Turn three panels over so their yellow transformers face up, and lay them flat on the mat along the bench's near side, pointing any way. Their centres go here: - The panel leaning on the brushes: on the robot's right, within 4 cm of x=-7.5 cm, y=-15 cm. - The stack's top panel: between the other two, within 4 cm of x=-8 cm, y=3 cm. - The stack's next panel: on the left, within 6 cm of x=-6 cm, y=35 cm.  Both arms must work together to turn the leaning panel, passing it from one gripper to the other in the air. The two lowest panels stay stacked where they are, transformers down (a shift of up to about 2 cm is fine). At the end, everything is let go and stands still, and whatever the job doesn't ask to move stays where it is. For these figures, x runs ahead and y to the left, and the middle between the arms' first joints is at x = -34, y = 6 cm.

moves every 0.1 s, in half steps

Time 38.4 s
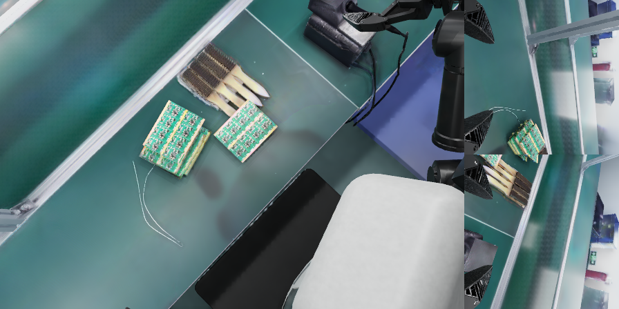C580 R559698363423557529536501593093e606693267 L444698210460556573587499549093e543663123

R471508475494504506482 L509510511508492486483
R442516450488508510482 L519522521516484471483
R423522435483508515467e483506445 L519522526520482467470e501528525
R421524435482508513475e514498447 L520522528522480466477e498524523
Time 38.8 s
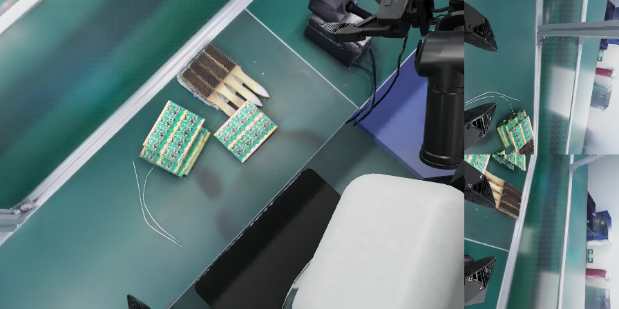C580 R548702354421553530542512590066e603694259 L448702214463555575579475556069e543668128

R422532428476506513468 L519528521519480466472
R419532426474506516478 L519528524519480463480
R418538424466508518477 L519528526520478461476
R418542421462506516485 L518526528520478461484e494506503
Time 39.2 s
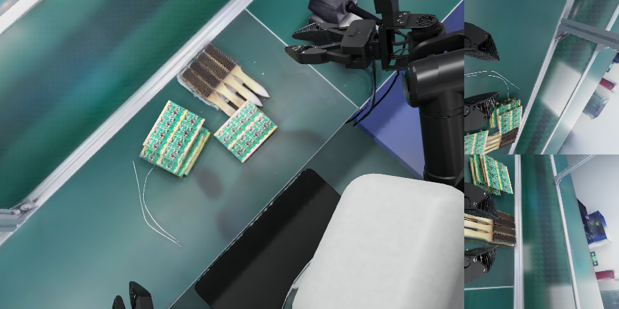C580 R530708340416549524544537582035e607693252 L453708220467553578559447561041e543674134

R420544424458506518486 L523534525519480457483
R425548428454506517491 L526536525520480456489
R435554435448504514491 L525534529520480456488e500498497
R438552441447502513494 L529536528517480456492e501494493
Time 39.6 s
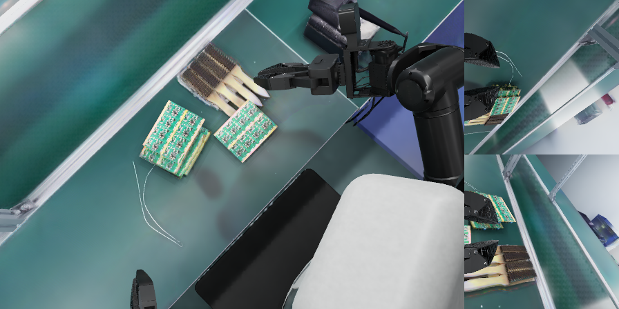C580 R515718325411544510541567562022e607693252 L458714226471551581529424559025e543674135

R442550450446502510494 L530536526515482456490
R445548453446500507500 L530534526515482456493
R450546460446498504500 L523530528515482459493e498496493
R452544463448498503500 L526530528513484460500e497492486
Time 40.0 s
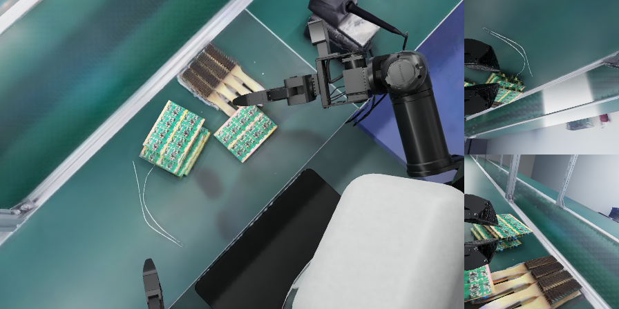C580 R503728315409541494537587531018e600694258 L462719231476551583497414551016e543674135

R457542470450498500500e467502543 L533534526512486459500
R461542468450498497500 L530532526513486460500
R477524481472498498500 L516518515508492477500e496496490
R490504496492500500500 L504506507501498493500e490492482
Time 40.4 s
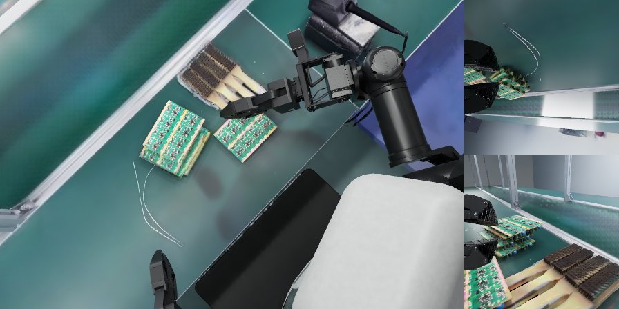C580 R497734310410539482539592508018e594694264 L466724234480550584475414545015e543674135

L504502501
L504498501
hold
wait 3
R487506499
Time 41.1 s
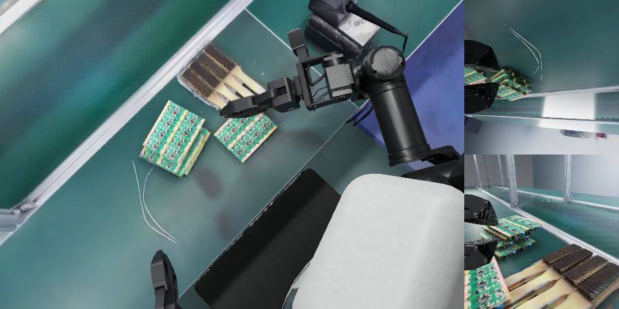C580 R497734310410539482539592508018e594694265 L467724234480550584475414545015e543673134

R477512498
R472514495e516498515
R472514495e522498518
R478518488
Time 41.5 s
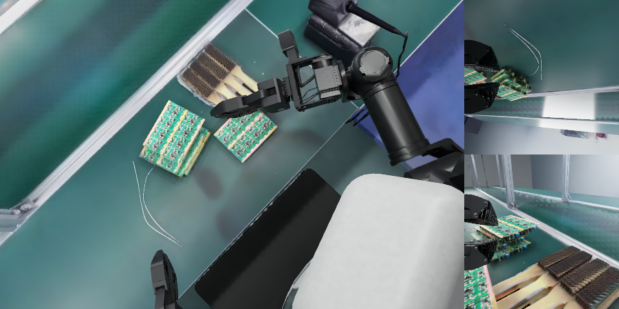C580 R492736310410539483538592507018e596694267 L467724234480550584475414545015e543673134

R476518488
R477514495
R477510495e519496521
R480510495e526496525
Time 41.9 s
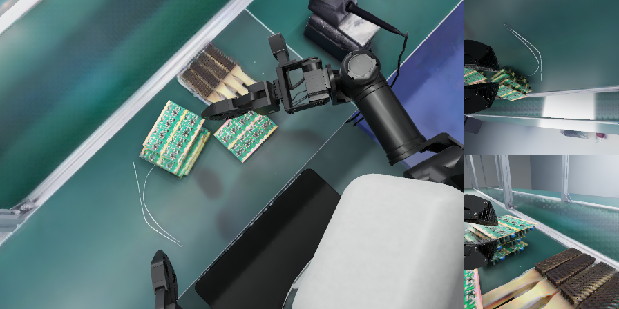C580 R487738310409539483538592507018e596694269 L467724234480550584475414545015e543673134

R488518486
R487512488
R487506496
R491502497500500503483e522494521
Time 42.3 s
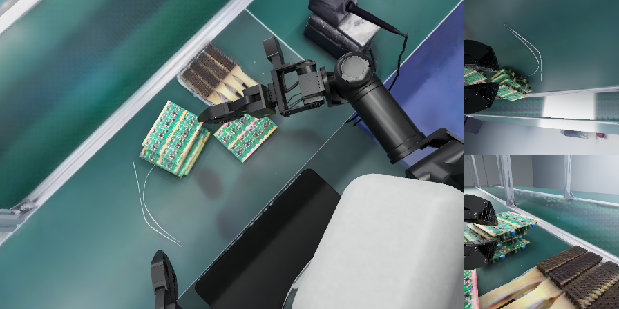C580 R484740309409538483538592507014e597693271 L467724234480550584475414545015e543673134

R497506497499500501483e532492528
R507514490500496497490
R504512490
R500500492497498511500
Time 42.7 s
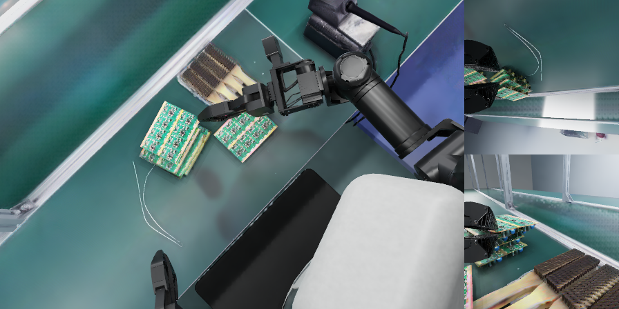C580 R484739309408535482535594507004e601692274 L467724234480550584475414545015e543673134

R497488492492500526500
R500480497492500523497
R501476499496500516498
R501466499503500508499e524494509
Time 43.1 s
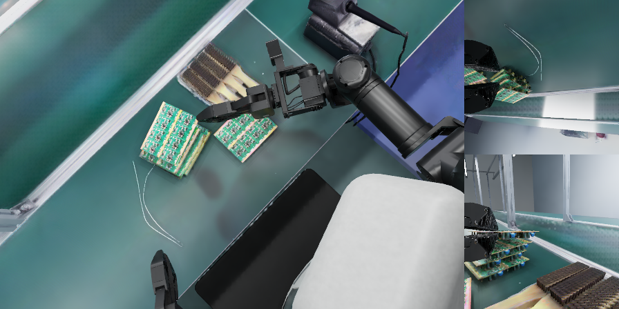C580 R483734308404521481521598503002e603692275 L467724234480550584475414545015e543673134

R503460497507498504499e531492508
R504450490520494505499
R504442490530492506499
R512446484546490510499
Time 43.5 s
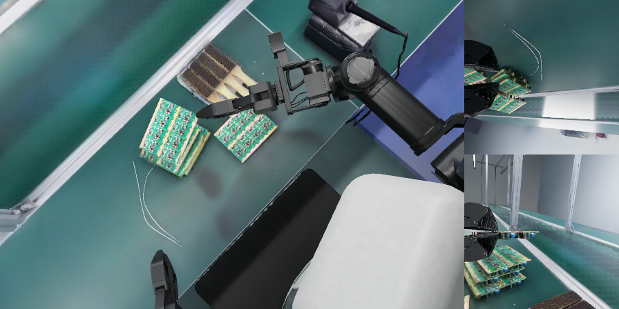C580 R484724308404520481517596521002e610690275 L467724234480550584475414545015e543673134

R521456478561488514499
R530470460567486514499
R534476453565484515499
R540482444567484514499
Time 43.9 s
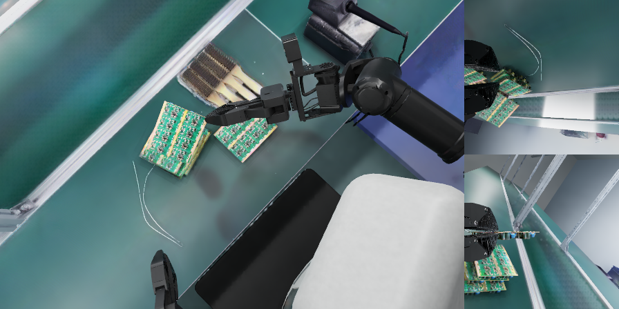C580 R490718303403519483503576565002e623686272 L467724234480550584475414545015e543673134

R541486442570484514499
R544488437568484515499
R544492440571484515499
R545496438572484514499
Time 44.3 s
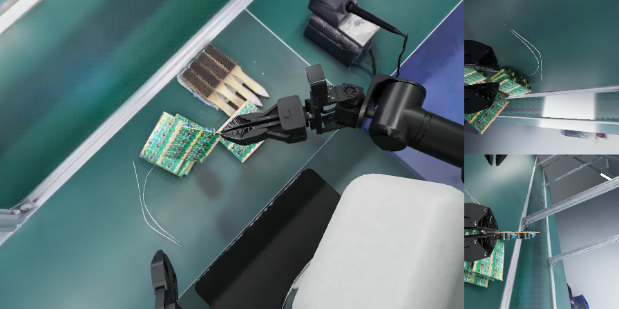C580 R498715293403517483489529595002e635680266 L467724234480550584475414545015e543673134

R545498438575484514499e541474459
R547504439575484514499e533476460
R547508445574486512499
R548516447575488508499
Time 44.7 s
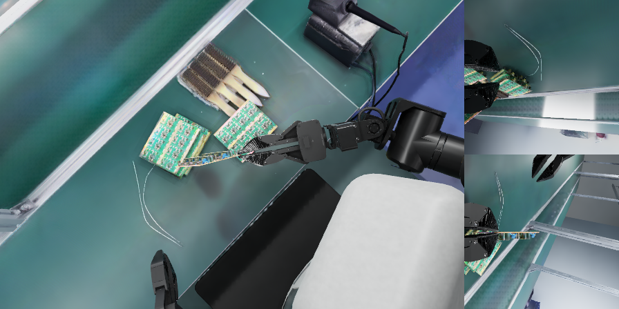C580 R507715282403517483479471593002e643675259 L467724234480550584475414545015e543673134

R550518445575486508499
R551520446575486508499
R551524449577486507499
R546526452574484507499
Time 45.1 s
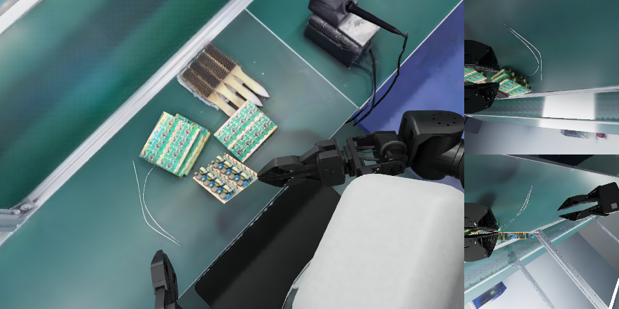C580 R517720272404521484474424559002e648670254 L467724234480550584475414545015e543673134

R541522457572484508499
R533526465572484508499e506486453
R528532468570484508499e503488456
R514544486564486508499
